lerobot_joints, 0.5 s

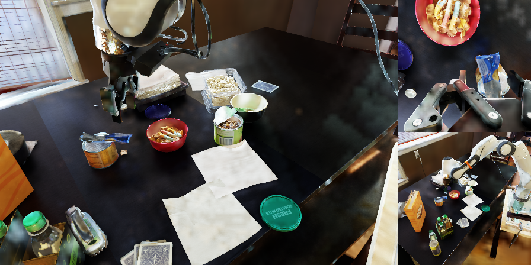R joints -6 38 20 -94 -14 136 1, 706 155 140, 11 7 -99, -34 94 3, 66. Camera 219 491 493, 48 -63 -61, -82 -58 -4
{"j1.pos": -5.7, "j2.pos": 37.9, "j3.pos": 20.4, "j4.pos": -93.6, "j5.pos": -14.3, "j6.pos": 136.0, "j7.pos": 0.6, "grip.pos": 76}

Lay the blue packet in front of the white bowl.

{"j1.pos": -3.1, "j2.pos": 44.0, "j3.pos": 21.4, "j4.pos": -83.1, "j5.pos": -16.0, "j6.pos": 134.1, "j7.pos": -5.7, "grip.pos": 75}
